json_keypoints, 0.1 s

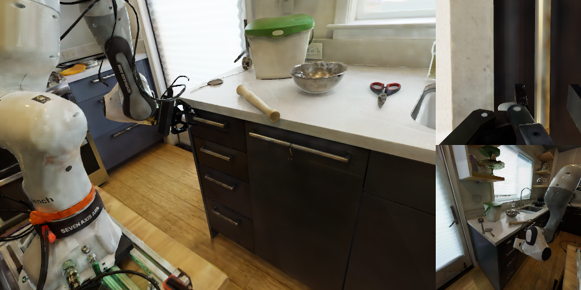R 551 184 -62, 85 -28 -45, -46 1 -89, 38. Camera -84 -563 374, 61 61 -51, 65 -75 -13
{"arm": {"points": [449.1, 217.2, -8.2, 564.8, 184.0, -36.0, 537.9, 184.3, -87.5]}}

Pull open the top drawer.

{"arm": {"points": [473.8, 215.4, -28.1, 589.8, 183.7, -55.9, 562.7, 183.7, -107.7]}}
